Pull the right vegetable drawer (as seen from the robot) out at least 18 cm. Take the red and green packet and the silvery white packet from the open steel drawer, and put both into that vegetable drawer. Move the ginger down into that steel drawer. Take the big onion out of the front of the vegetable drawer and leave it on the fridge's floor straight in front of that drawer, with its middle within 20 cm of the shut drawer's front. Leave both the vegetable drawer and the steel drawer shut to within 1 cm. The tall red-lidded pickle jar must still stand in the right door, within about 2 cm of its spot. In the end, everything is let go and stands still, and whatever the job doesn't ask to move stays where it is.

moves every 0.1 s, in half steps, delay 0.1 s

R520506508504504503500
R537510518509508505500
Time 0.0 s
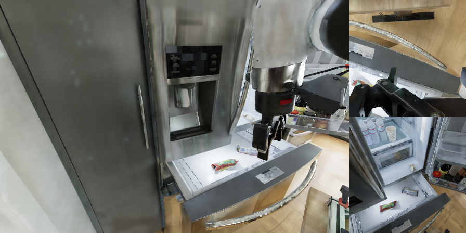C526 R564564326517598496425511434089e660493278

R576520543517516507500
R607524566525522510500
R630530590529528515500
R642534605532530516500
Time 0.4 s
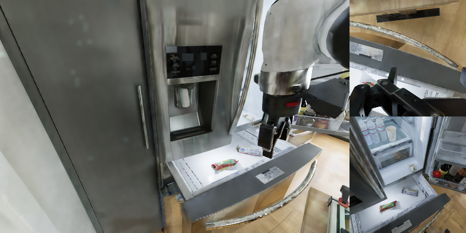C526 R573566331517599500421514440089e665496274

R640536619531530514500
R635538628530528512500
R621538637525526510500
R611538644521522507500
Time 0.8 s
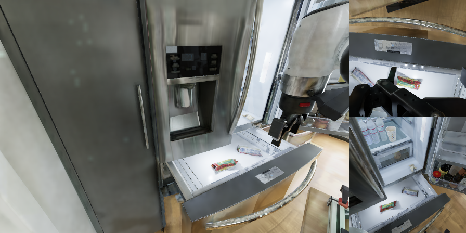C526 R592571349513598511412517456089e674502264

R602536651518520505500
R593534655517518503500
R584534660514516502500
R577536665511516499500
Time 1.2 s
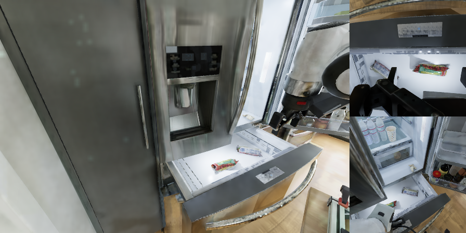C526 R608576371512597519407518469089e671502262

R571538670508514498500
R566538675505512497500
R559536682503510496500
R557534688501510497500
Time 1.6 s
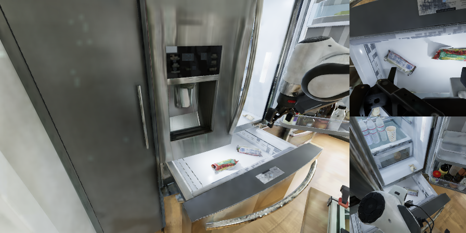C526 R620582396513596523404518478089e661495275

R554536691499508498500
R553538694498506496500
R553542697
R549544698498502496500
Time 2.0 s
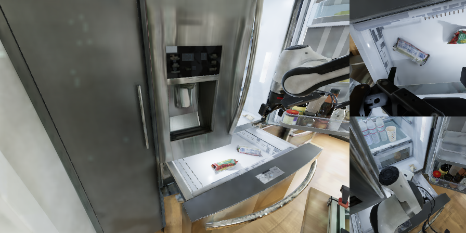C526 R627587418513596523403518483089e653491294

R544548698496500500500
R542550697
R540552698494496505500
R540554698494494505500
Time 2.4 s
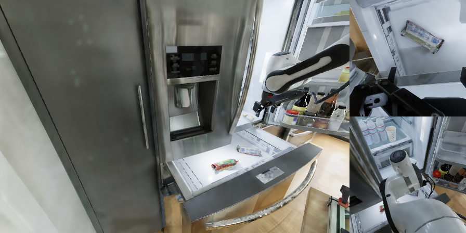C526 R634595446513597520403517483089e644495321

R538558699493492508500
R539560696491490509500
R537564688489486510500
R535564683487484511500
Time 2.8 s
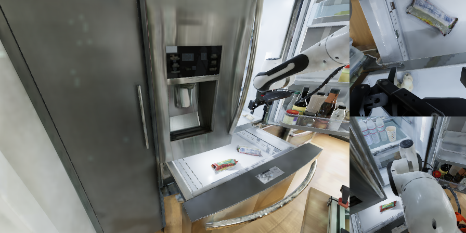C526 R640603469509598518403512480089e640504342

R526560665486482513500
R521554650487482515500
R514544622492484515500
R509532602495486513500
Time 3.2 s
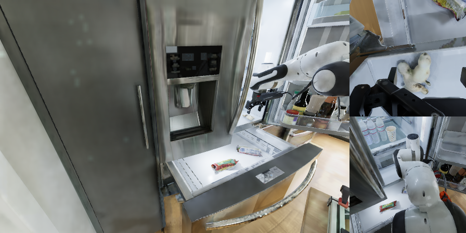C526 R645612489503599512404506473089e641523362

R503514570498490510500
R498502546499492507500
R493492528501494506500
R492488515500496504500
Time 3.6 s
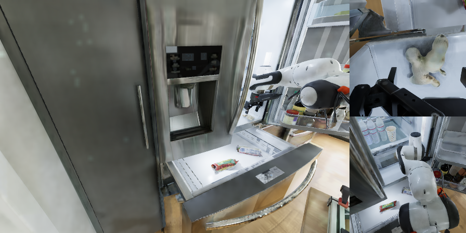C526 R647617498500599510405503470089e644537371

R495488509498496505500
R497490504
R500494504
R502498504
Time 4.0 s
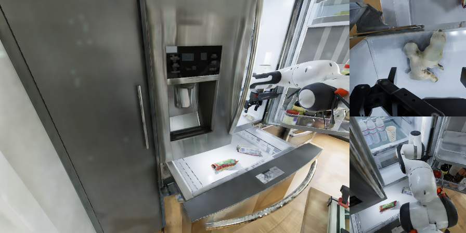C526 R646615499498600509405501469089e645540373

R505500506
R508500507
R508500507
R508500507
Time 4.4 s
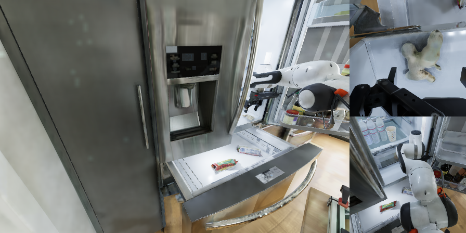C526 R645615499496600508405499469089e645540373

R509500509
R510516511
R513532514
R514550515504496498500
R515562517505496496500
R516564519505496497500
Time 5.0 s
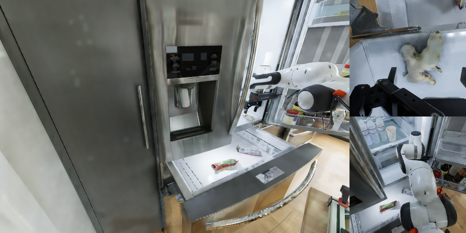C526 R645618498496600507405499469089e645542374

R500500500500500500500
R500500500
R501488502
R502488499
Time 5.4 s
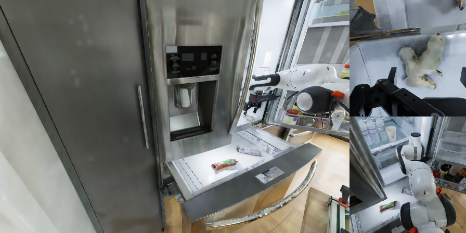C526 R644620499496600507405498469089e645543374

R504492498
R505492497
R505492497
R506494499501506497500
R509496500504512494500
R512502503505520491500
R515510504507528488500
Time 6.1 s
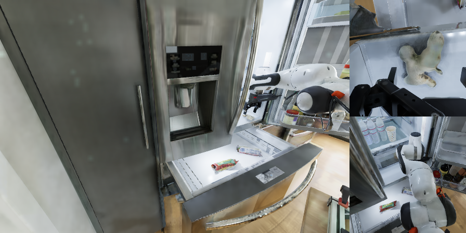C526 R645619499496600507404498471089e645543374

R513520505506528486500
R510532502506526486500
R507540501505520487500
R507546501506516488500
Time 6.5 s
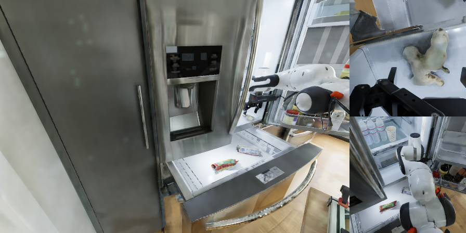C526 R646621500499600509402501481089e644543374

R510546502504512489500
R510544502505510491500
R507534501505508491500
R504528500505506491500
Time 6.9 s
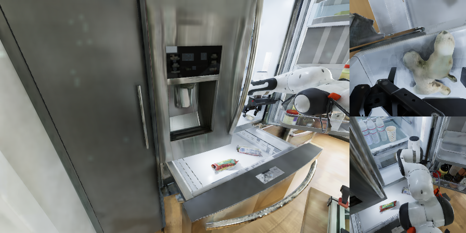C526 R646626500501600510401502484089e644544374

R504518498503506492460
R504512498503506492460
R504506498503506492460
R504504500503506492460
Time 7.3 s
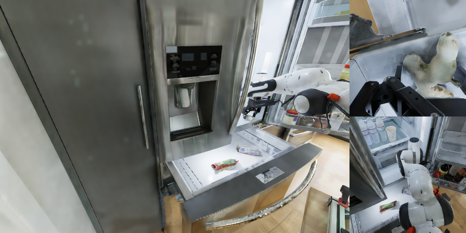C526 R647628500501599510401502484070e644545375

R504502498503506492460
R504502498503506492460
R504502498503506492460
R504502498503506492490
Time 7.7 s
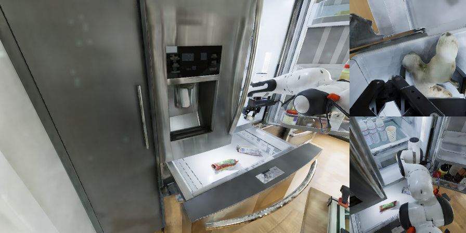C526 R647628500501599510401502484065e644545375

R504502498503506492490
R504502498503506492490
R503502496502504495490
R502502495
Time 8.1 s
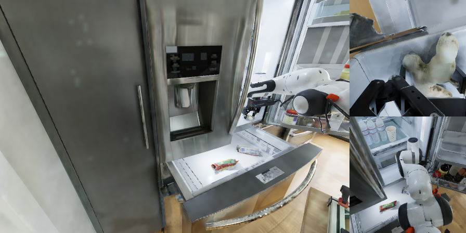C526 R647628501505599512401506486065e643545374

R501504493
R501504493
R501504493
R501504493
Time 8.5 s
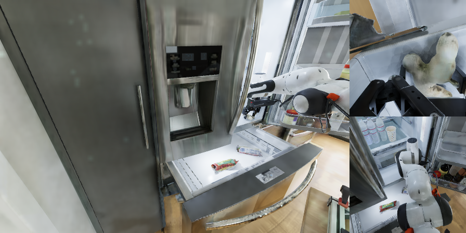C526 R647628501505599512401507487065e642544374

R502504495
R500504496
R500504496
R500504496
R499482489
R499460485
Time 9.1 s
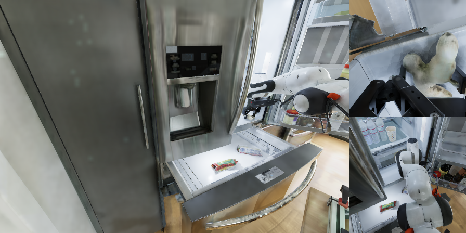C526 R647628501505599512401507487065e642543374

R487438460501496497490
R474418441502494495490
R466426412507488492490
R465442390509484491490
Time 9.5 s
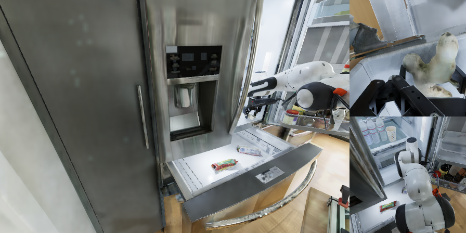C526 R646624496507599511401509486065e641535370

R472478365512476492490
R482508342510470493490
R495554323507456492490
R506594304502446490490
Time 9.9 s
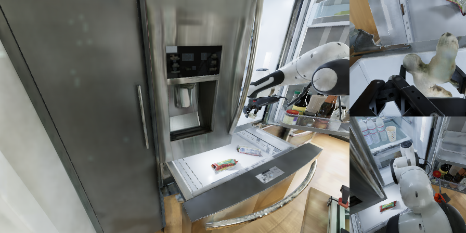C526 R640617482511597523405517472065e637516356

R506628304497432484490
R497636315497422479490
R472620354499414479490
R452596390497412479490
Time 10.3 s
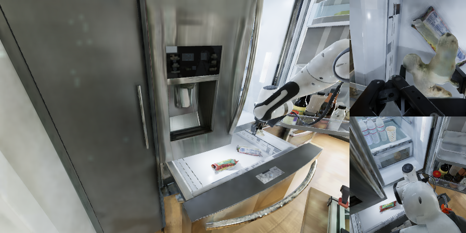C526 R641642453513596523424525440065e637508347

R432582419492414484490
R421576442488418488490
R422570467483430497490
R425570487478440506490
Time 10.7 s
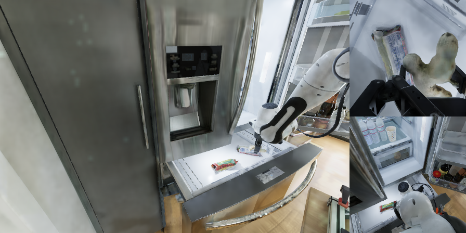C526 R632655435512597519454522414065e636508347

R442564508478454510490
R461560521478468515490
R481558538487482511490
R489560550495492507490
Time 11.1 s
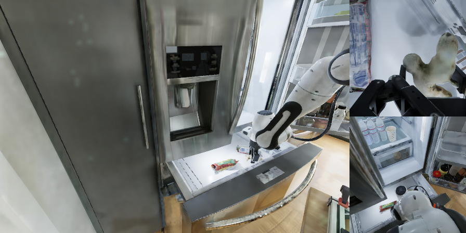C526 R623666427505599509476510403065e637512352

R493552554
R489542556
R489524561504500505490
R487508562507500505490
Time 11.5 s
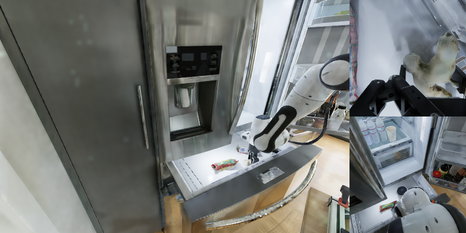C526 R623674426505600504478505403065e638517358

R489500561507500505490
R489496561507500505490
R490496558507500505490
R490496558507500505490
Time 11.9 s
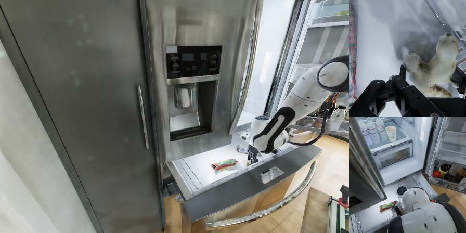C526 R623675427504600504478505402065e638519359

R491496551507502505490
R495498540504502505490
R497498526
R497498512
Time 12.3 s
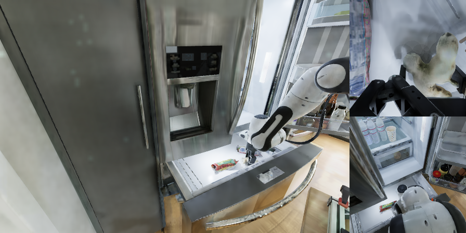C526 R622675432502600507478507403065e639520360

hold
R498498496
R499496494
R502496495
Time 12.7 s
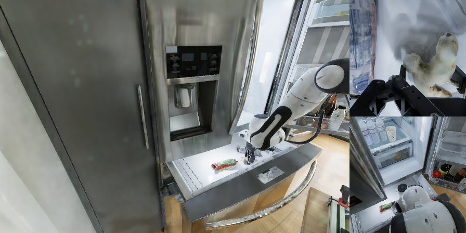C526 R622675434502600507478507403065e639521361

R502496495
R502496495
R502496495
R502496495
R502496495
R502496495
R502496495
R503496496
R501496497
R502496499
R502496499
R502496499
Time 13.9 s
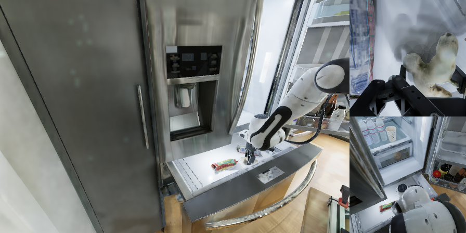C526 R622675434502600507478507403064e639521361

hold
hold
hold
hold
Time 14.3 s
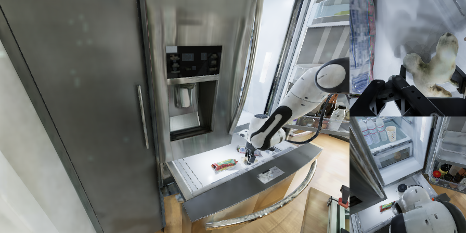C526 R622675433502600507478507403064e639520360

hold
R502498499500500500522
R502494499500500500522
R502494499500500500522
R502496499500500500515
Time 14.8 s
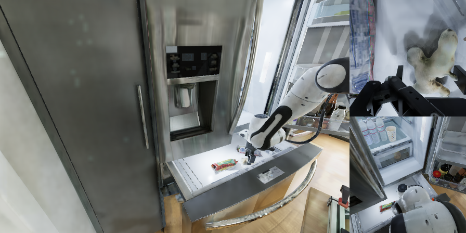C526 R622674433502600507478507403077e639520360

R498478496499500498505
R494458496
R492422506506498499500
R487394515515496499500
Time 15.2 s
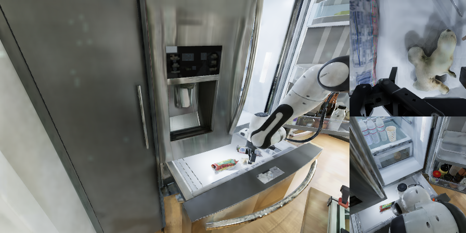C526 R622671434502600508478508403086e640518358

R496372538523488502500
R506362555531480505500
R518358574533470509500
R525360584534466510500
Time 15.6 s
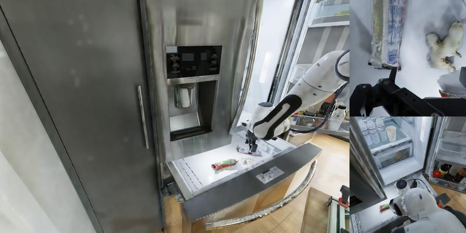C526 R622650442500598521485520403086e642509349

R525364592531464509500
R520368597531464505500
R505370607529464501500
R490370613527466500500
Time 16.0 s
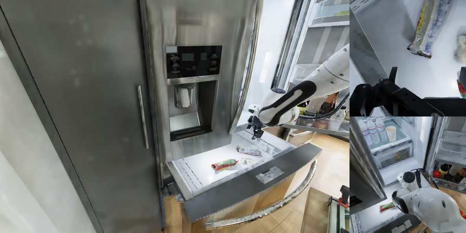C526 R626631453493594532499532405086e649503342

R479372619525468501500
R476374620521468501500
R475378623518470500500
R475380628516470501500
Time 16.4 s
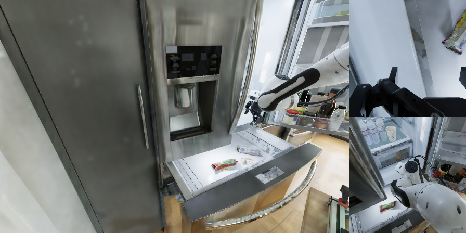C526 R624611469488590543515544412086e652502340

R470386636515472504500
R467394644515472504500
R462414656513474505500
R458432662513478505500
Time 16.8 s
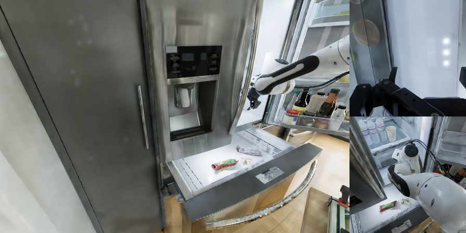C526 R620589486483586548530551420086e653505344

R457468659510484506500
R456498652507488505500
R464522633504494505500
R473534615
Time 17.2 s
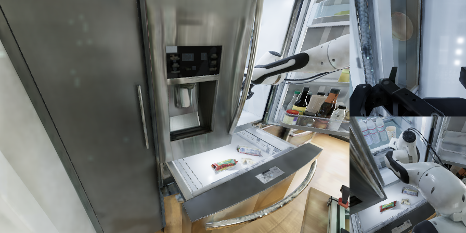C526 R614582501478584550535555424086e654513353

R488532586
R499524563
R507516543
R511512532
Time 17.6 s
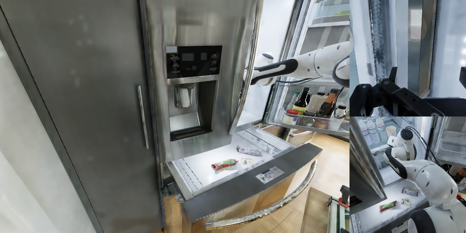C526 R610585510476583550535556425086e652521362

R511512528
R509514524
R508512521
R505508515
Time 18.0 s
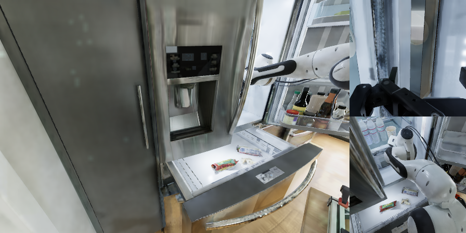C526 R611586512476583550535555425086e652523363

R503502510
R502498504
R500496500
R501496497
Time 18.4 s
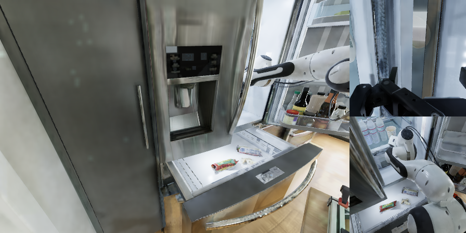C526 R611587514477583551535556425086e652525365

R500498496
R500500496
R500500496
R500500496
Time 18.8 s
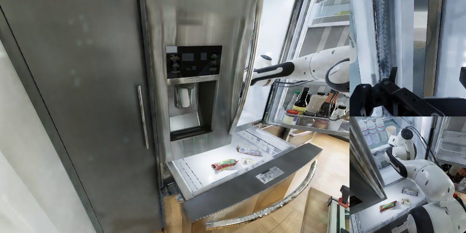C526 R611587514477583551534556425086e652525365

R502500495
R503500496
R503500496
R503500496
R500500496
R500500496
R500500496
R500500496
R500500496
R499504498
R497508504
R496512506
R495516509
R493518512
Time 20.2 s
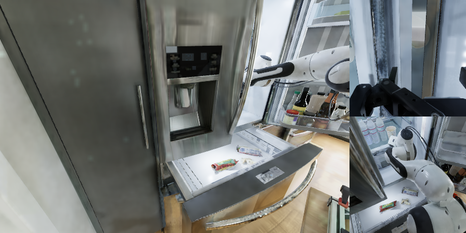C526 R611588514477583551535556424086e652525365

R493520517
R491522522
R489520528
R491516527
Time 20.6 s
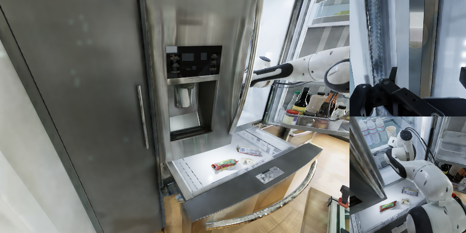C526 R611590513478584550535555424086e651526365

R490510529
R491508531
R491506533
R491506531
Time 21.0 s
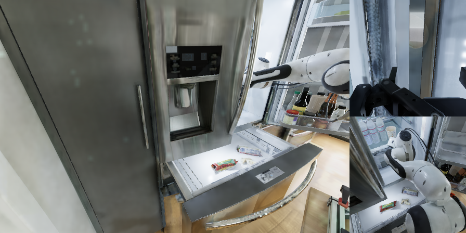C526 R610591514478584550535555424086e651527366

R491506531
R491506531
R492506530
R492508530
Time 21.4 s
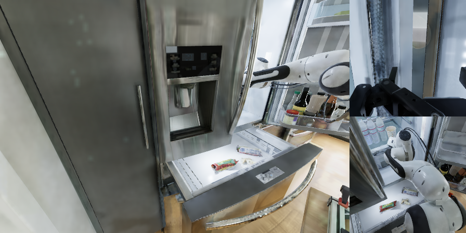C526 R609591516478584550535555424086e650529367

R492508530
R492508530
R492506530
R492506530
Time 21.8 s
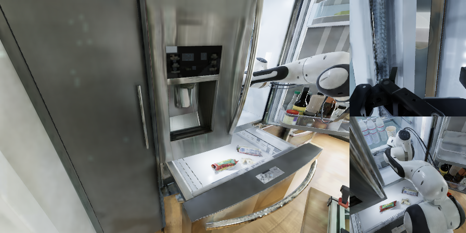C526 R608591517478584550535555424086e649531368

R492506530
R492508530
R492508530
R494508529
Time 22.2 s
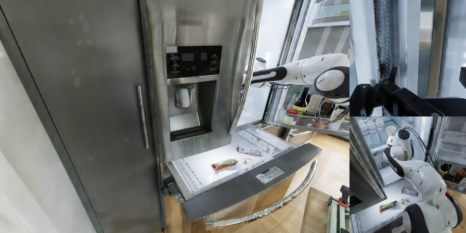C526 R608591518478584550535555424086e648533369

R494508529
R494508529
R495514527
R495520527
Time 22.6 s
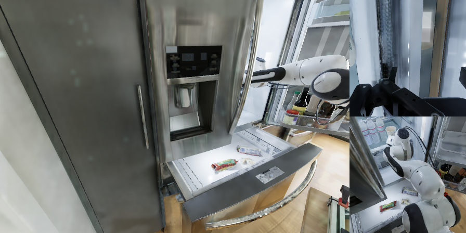C526 R608591519478584549536554424086e648534370

R500500500500500500500
R500500500
hold
hold
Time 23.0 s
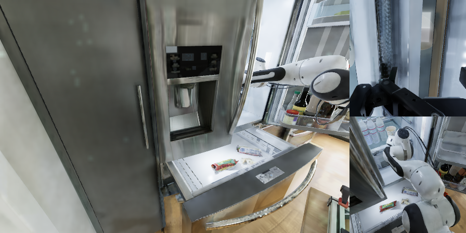C526 R608591519478584549536554424086e648534370

hold
R501510502502500504500
R504516503504500505500
R505522502504500505500
R505524502504500505500
